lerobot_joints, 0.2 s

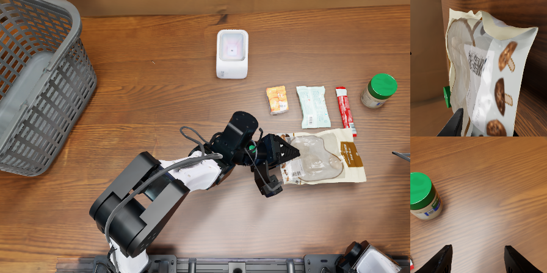R joints -39 71 41 -13 -11 -10, 298 -444 168, 69 -31 -66, -41 -91 0, 44. L joints -42 109 48 27 39 112, 261 -131 103, 6 -90 -42, -3 42 -91, 22. Camera 24 34 915, 34 5 -94, 0 -100 -5
{"right_j1.pos": -38.7, "right_j2.pos": 70.6, "right_j3.pos": 40.5, "right_j4.pos": -13.2, "right_j5.pos": -11.1, "right_j6.pos": -10.5, "right_grip.pos": 43, "left_j1.pos": -41.8, "left_j2.pos": 109.0, "left_j3.pos": 48.1, "left_j4.pos": 27.4, "left_j5.pos": 39.2, "left_j6.pos": 112.4, "left_grip.pos": 22}

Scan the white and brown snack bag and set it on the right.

{"right_j1.pos": -38.7, "right_j2.pos": 70.6, "right_j3.pos": 40.5, "right_j4.pos": -13.2, "right_j5.pos": -11.1, "right_j6.pos": -10.5, "right_grip.pos": 44, "left_j1.pos": -43.7, "left_j2.pos": 112.4, "left_j3.pos": 45.2, "left_j4.pos": 32.0, "left_j5.pos": 38.5, "left_j6.pos": 112.6, "left_grip.pos": 17}
